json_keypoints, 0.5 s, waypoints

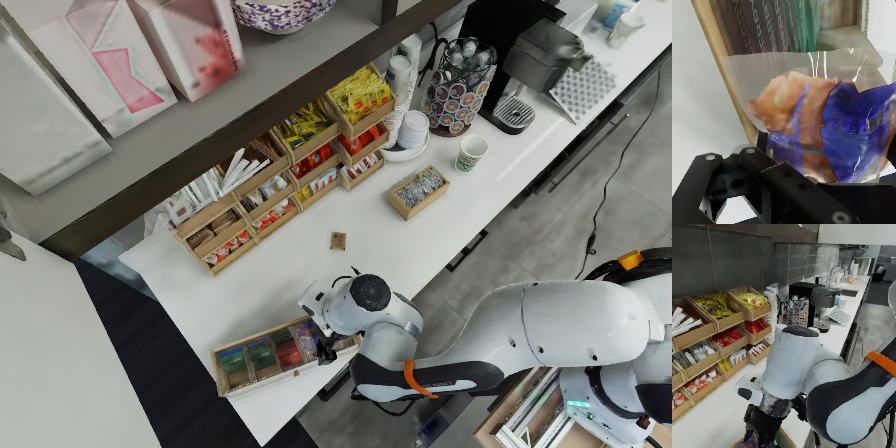R 535 463 111, 17 29 -94, -85 52 1, 81. Camera 390 517 1037, 33 -29 -90, -65 -76 0
{"arm": {"points": [514.9, 428.2, 223.9, 578.0, 437.1, 110.3, 491.6, 489.5, 111.4]}}

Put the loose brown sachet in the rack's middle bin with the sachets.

{"arm": {"points": [514.6, 427.0, 234.0, 580.6, 434.2, 120.4, 488.3, 490.2, 121.6]}}
